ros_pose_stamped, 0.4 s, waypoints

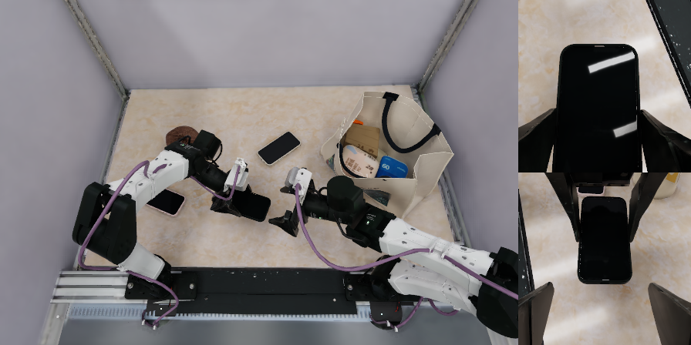R 172 -23 190, 32 91 -25, 94 -33 -1, 86. L 209 72 130, -28 -81 -51, -95 32 2, 75. Camera -163 -5 955, 49 4 -87, 1 -100 -4
right_pose: {position: {x: 0.1717, y: -0.0227, z: 0.1903}, orientation: {x: -0.647, y: -0.456, z: -0.497, w: 0.355}}
right_gripper: {position: 0.0864}
left_pose: {position: {x: 0.2089, y: 0.0722, z: 0.1298}, orientation: {x: 0.512, y: -0.703, z: 0.282, w: 0.406}}
left_gripper: {position: 0.0753}

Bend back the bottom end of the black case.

right_pose: {position: {x: 0.1782, y: -0.0070, z: 0.1856}, orientation: {x: -0.649, y: -0.453, z: -0.494, w: 0.360}}
left_pose: {position: {x: 0.2050, y: 0.0698, z: 0.1330}, orientation: {x: 0.509, y: -0.694, z: 0.285, w: 0.421}}
left_gripper: {position: 0.0598}
